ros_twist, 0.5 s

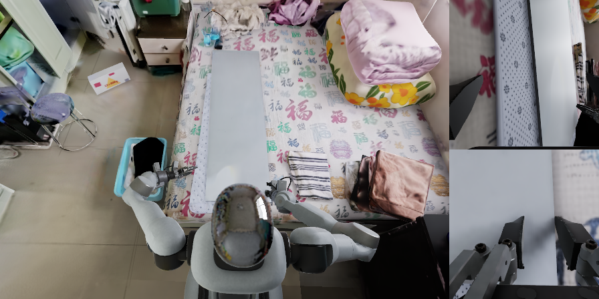R 407 -203 193, 46 12 -88, -2 -99 -14, 31. L 534 249 211, 43 -82 -39, -5 -45 89, 98. Camera -112 26 1620, 49 3 -87, 3 -100 -1

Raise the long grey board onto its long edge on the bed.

right_twist: {linear: {x: 0.000, y: 0.000, z: 0.000}, angular: {x: 0.00, y: 0.00, z: 0.00}}
right_gripper: {position: 0.028}
left_twist: {linear: {x: 0.003, y: 0.001, z: -0.006}, angular: {x: 0.00, y: 0.00, z: 0.00}}
left_gripper: {position: 0.098}
